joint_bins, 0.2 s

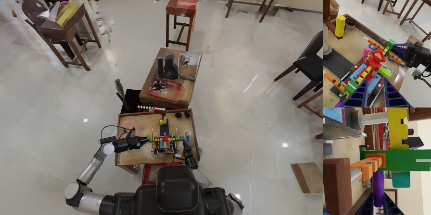R joints 1 -35 41 -107 75 32 -75, 423 -152 123, 95 24 -20, 22 -4 98, 14. L joints -20 74 -19 -110 127 42 132, 400 130 283, 35 -86 -38, -80 -48 36, 22. Camera 51 19 1338, 50 -1 -87, -4 -100 -2

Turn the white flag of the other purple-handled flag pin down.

122 137 137 164 209 148 200 0 128 128 128 128 128 128 128 56
